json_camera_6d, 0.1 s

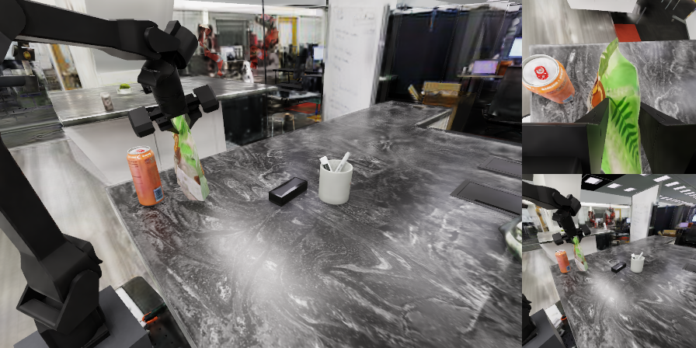R -193 -111 628, -7 40 91, 88 -40 25, 20. Camera 388, -4 -89 -45
{"arm": {"position": [-0.193, -0.111, 0.628], "rotation": [-0.468, -0.821, 0.326, 0.881, -0.403, 0.250], "gripper": 0.020}}

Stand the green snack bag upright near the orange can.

{"arm": {"position": [-0.203, -0.108, 0.628], "rotation": [-0.478, -0.818, 0.320, 0.874, -0.406, 0.266], "gripper": 0.000}}
